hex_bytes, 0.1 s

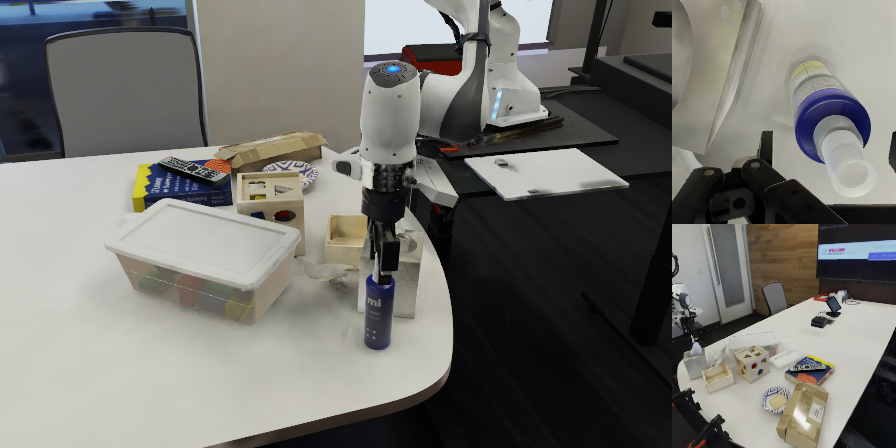R 80 625 888, 0 100 0, 13 0 -99, 72. Camera 786, 0 52 86, 100 -1 0

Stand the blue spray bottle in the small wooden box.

8008008008008008002F1
